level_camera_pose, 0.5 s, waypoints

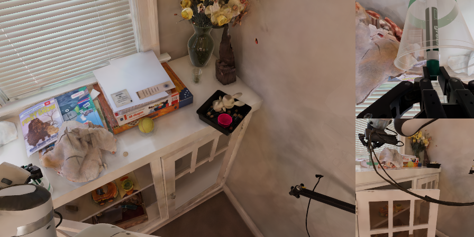R -459 646 313, -25 64 72, -94 0 -33, 19. Camera 1153, 1 78 62, 100 -1 0
R385662328475564572406500467019

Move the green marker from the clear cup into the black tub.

R386662328475565572406500467000
